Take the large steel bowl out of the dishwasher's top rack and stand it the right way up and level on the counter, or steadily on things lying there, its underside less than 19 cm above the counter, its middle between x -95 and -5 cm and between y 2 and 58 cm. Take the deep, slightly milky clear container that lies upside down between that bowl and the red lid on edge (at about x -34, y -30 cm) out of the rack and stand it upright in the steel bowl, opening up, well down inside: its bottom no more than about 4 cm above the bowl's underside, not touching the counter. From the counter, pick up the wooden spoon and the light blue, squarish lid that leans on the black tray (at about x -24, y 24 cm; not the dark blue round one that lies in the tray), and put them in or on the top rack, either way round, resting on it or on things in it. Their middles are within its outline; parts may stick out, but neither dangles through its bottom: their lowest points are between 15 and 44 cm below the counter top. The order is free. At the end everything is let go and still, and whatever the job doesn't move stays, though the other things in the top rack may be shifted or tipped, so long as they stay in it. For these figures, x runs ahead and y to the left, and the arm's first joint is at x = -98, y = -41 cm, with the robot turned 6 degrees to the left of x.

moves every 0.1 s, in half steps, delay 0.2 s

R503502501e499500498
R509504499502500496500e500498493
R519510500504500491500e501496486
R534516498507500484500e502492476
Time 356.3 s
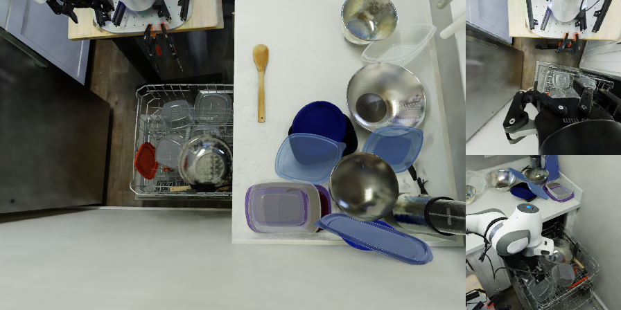C581 R399650374485598512598512518087e401551482

R547522497511498479500e501490464
R560528494512496474500e501486452
R571530490513496468500e501484441
R584532484515498463500e503484428
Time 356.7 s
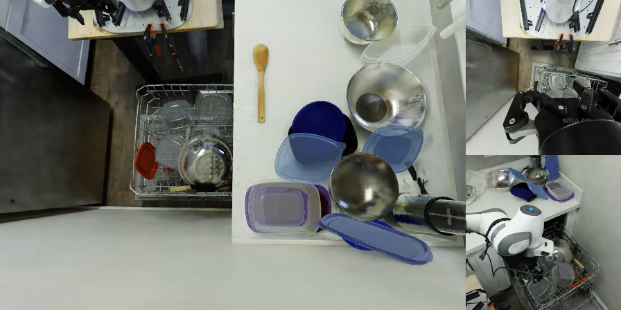C581 R404653375492599515598505517087e402551479

R593532476516498457500e503484416
R600532472517500455500e504484406
R605532464515502451500e505486396
R611532458515504448500e506490391
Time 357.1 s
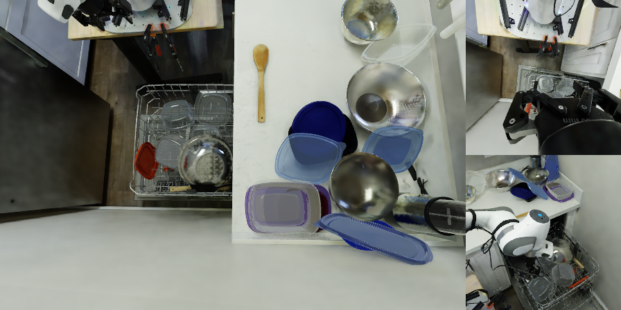C581 R416658376510597523598486517087e402549472

R614532452514506447500e506494384
R617532445513508445500e508498378
R616532436511512444500e509504373
R613534429508516444500e510510370
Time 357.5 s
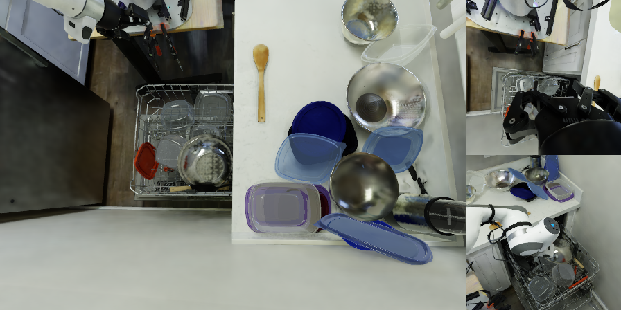C581 R433663373535589530591460511087e403547459

R609536417506520445500e513518368
R602538410504524446500e515526367
R596542400501528448500e517532366
R589548392500532451500e518540365
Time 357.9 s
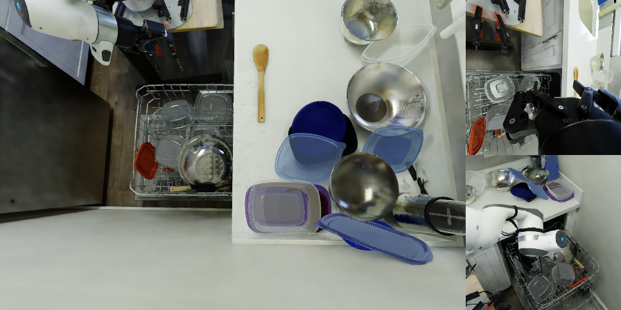C581 R450667366562573529576435501087e404548444

R577556385498536454500e520548368
R565566381496538458500e521556370
R552576374493542465500e523562373
R540586373491544470500e525570379
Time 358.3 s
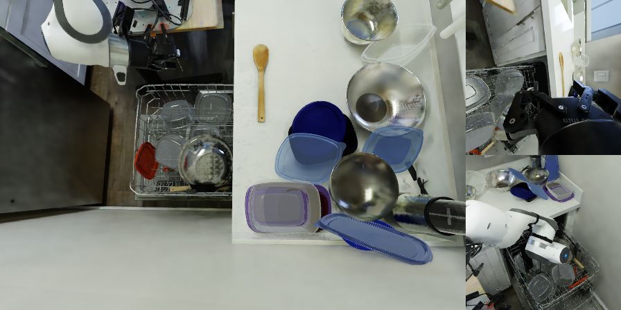C581 R464672353583553517555417488087e407553427

R526594374490546476500e525574387
R514602377490548480500e526580393
R500612381490550487500e526584400
R487620386490550492500e527586406
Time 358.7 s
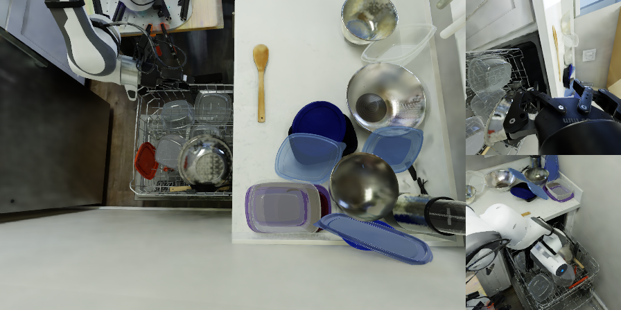C581 R470683337593537495536409480087e409562411

R476626395491550496500e527588413
R465630404489548502500e527590421
R457630414491546505500e525590429
R450630425492544510500e524588436
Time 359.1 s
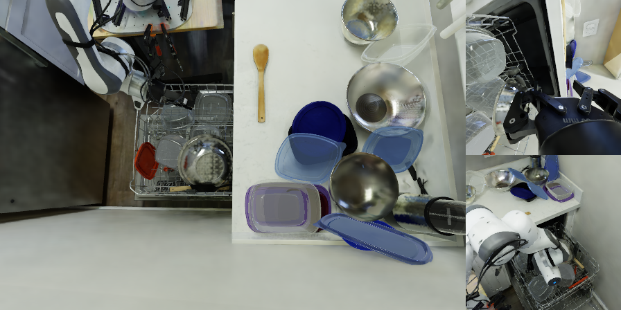C581 R469699322590531469523406475087e412573398

R443628434493542511500e524586443
R441624445493540516500e524582450
R440618455493536516500e523578458
R442610463496532516500e520574464
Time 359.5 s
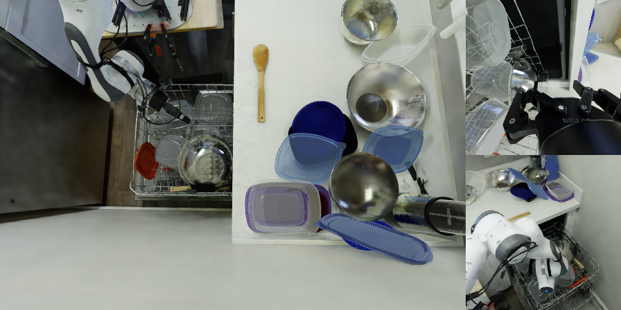C581 R461717313579531447519406472087e414584389

R445600471496530516500e519568470
R448590476496526516500e518560475
R453578480498522515500e516552481
R460564485498518515500e515544486
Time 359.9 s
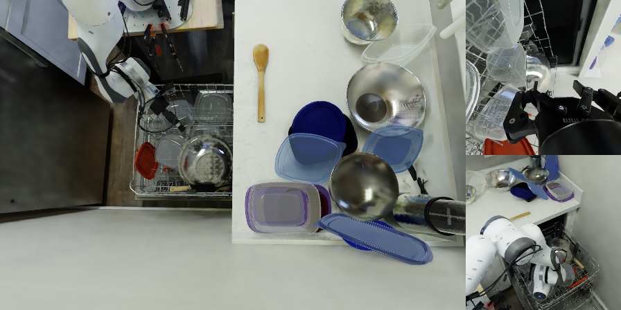C581 R452732309566535434520407470087e416594384

R468550487498514513500e514534489
R478534487499508510500e512524493
R487522489498504508500e510514497
R491512489500502507500
